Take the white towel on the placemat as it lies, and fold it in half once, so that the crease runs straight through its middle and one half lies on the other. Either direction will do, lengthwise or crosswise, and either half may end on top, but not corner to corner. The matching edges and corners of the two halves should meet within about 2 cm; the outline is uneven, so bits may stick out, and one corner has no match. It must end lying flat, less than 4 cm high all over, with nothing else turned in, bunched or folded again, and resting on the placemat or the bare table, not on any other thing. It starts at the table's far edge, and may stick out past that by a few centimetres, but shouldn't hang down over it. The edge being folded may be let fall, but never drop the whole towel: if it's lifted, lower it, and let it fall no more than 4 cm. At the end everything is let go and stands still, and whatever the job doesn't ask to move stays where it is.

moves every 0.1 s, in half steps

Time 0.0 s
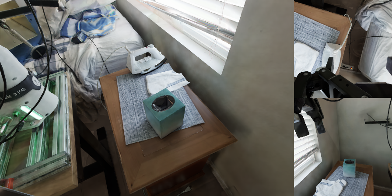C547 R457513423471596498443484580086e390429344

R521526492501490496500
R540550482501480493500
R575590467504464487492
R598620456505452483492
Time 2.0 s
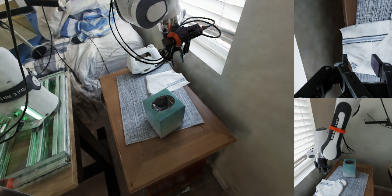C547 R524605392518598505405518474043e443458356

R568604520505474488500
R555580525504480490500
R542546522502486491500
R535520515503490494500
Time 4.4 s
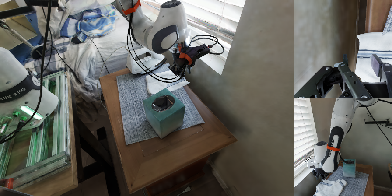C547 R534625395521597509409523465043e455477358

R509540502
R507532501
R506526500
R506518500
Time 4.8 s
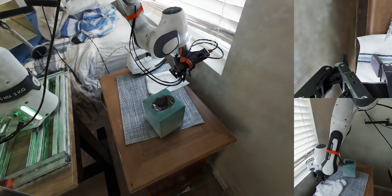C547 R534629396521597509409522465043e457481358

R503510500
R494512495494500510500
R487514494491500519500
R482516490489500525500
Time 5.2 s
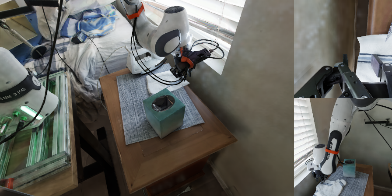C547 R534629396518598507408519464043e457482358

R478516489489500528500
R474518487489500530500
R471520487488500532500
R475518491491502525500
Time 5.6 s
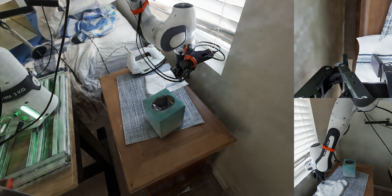C547 R533630394506600502407506463043e458482356

R481516497495502517500
R483516498496502513500
R483514498496502510500
R483514498498502509500
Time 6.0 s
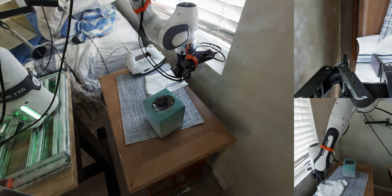C547 R532630394503600501407503463043e458483356

R483514498498502509500
R484512499499500507500
R484512499497500506500
R486512498
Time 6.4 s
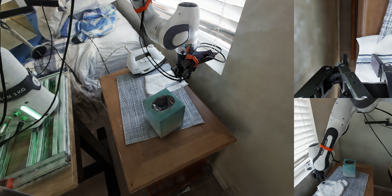C547 R532630394502600501407502464043e458483356

R486512498
R486512498499500504460
R486512498499500504460
R487512499499500504460
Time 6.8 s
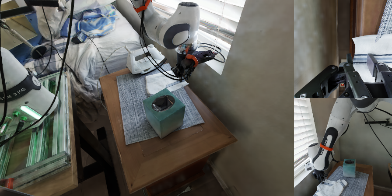C547 R532630394501600500407501464024e458483356

R492512500500500503470
R487516499500500503480
R486516498500500503490
R487514499500500503490
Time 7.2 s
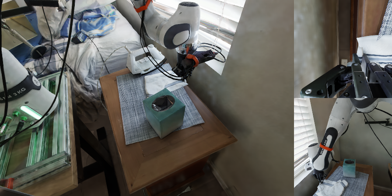C547 R532630394501600500407501464009e458483356

R487512499500500503490
R487512499
R487512499
R487512499
R487512499
R487512499
R487512499
R487512499
R487512499
R487512499
R487512499
R487512499
R487512499
R489496498499500501491
R490478499499500499491
R489450498497502497491
R488420495496502496491
R477396493493502496491
R462380488490504499491
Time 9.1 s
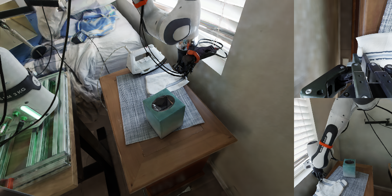C547 R533624394502600500407502463009e456479356

R444378482486508504491
R431380478483510507491
R416390474484512509491
R409400470484514509491
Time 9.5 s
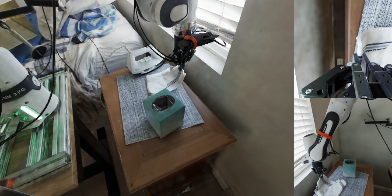C547 R527611393498600494407496464009e451468356

R400414467486516509491
R393426466488518508491
R387442464494518495491
R385454464499516480491
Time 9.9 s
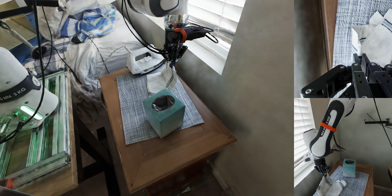C547 R515604390494599490405492469009e444459356

R385470464505514467491
R383480463508512458491
R382494464510512456491
R388502470513512458491
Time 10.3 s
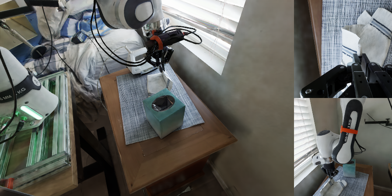C547 R502606385513599492405511472009e435452360

R410494484514510469491
R417504493514510472491
R428520497515510471491
R435536495514508475491
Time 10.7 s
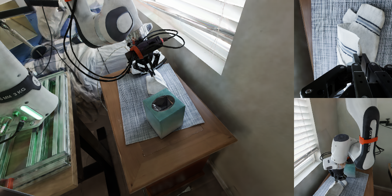C547 R492609383527596497407525475009e427453374

R440550495512506481491e456586643
R457546494508506488491
R475536491507508493491
R490514494507508495491
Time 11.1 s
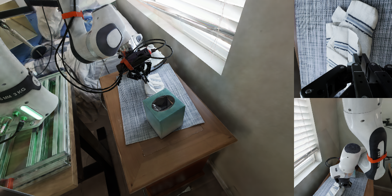C547 R484618382531595497408530475009e423464390

R499496499507508495491
R502486504507508495491
R502482510508508497491
R501484511508506497491
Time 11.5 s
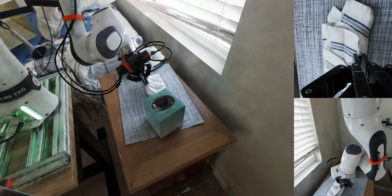C547 R484618381532595497408530475009e424466392

R501484511508506497491
R498486509505506497491
R495490506504504498491
R490494502
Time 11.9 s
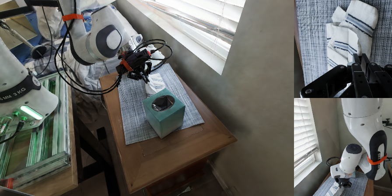C547 R485617382533594499408532478009e423466392

R491496498
R494498495
R496498496
hold
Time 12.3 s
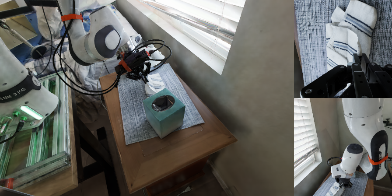C547 R484617382533594499408532479009e422466392

hold
hold
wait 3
R501498501500500500540
R500498500500500500540
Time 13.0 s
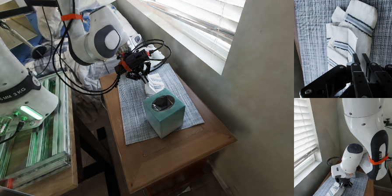C547 R484617382533594500408532479015e422466392

R500498500500500500540
R500500497500500500532
R501500499500500500523
R501500499500500500514
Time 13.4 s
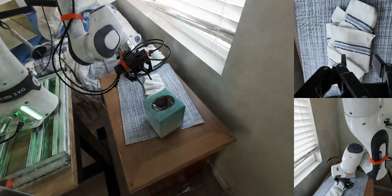C547 R484616382533594500408532479050e422465392

hold
hold
hold
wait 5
R504478501500498500506
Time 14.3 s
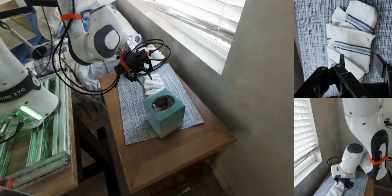C547 R484616382533594500408533479053e422464391

R507454501500498500506
R511418502499498501516
R513390501497500503512
R510368504497500503520
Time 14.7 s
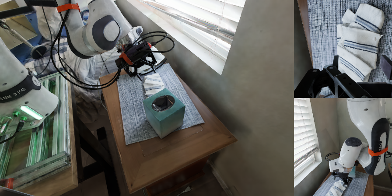C547 R488607382535594500408534479070e420456385

R506358505499500504511
R496376507499498504516
R489398506500498506507
R483436504499498504505
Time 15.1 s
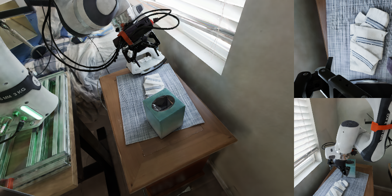C547 R491589383535594500408534480087e413441368

R482468502
R483490501
R489500501
R496502499
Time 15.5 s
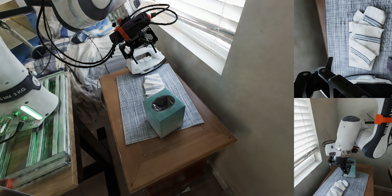C547 R489586383533594501408533480087e410438363

hold
hold
hold
R504498501
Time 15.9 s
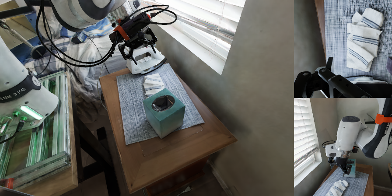C547 R488587383533594499408532478087e410438363

R506498503
R506498503
R504498504
R503500503
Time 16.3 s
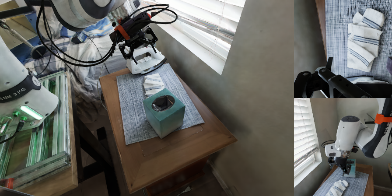C547 R489586383533594499408532478087e409438363

hold
hold
hold
hold
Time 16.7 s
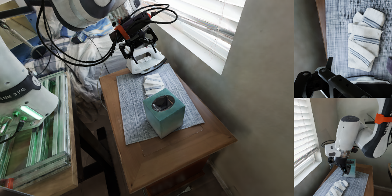C547 R489586383533594499408532479087e409438363

hold
hold
hold
hold
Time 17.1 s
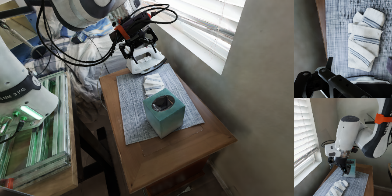C547 R489586383533594499408532479087e409438363

hold
hold
hold
hold
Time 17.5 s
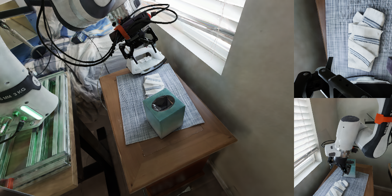C547 R489586383533594499408532479087e409438363

hold
hold
hold
hold
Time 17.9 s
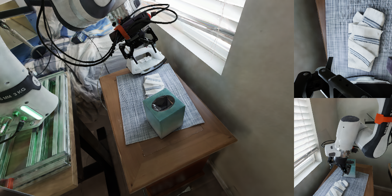C547 R489586383533594499408532479087e409438363

done
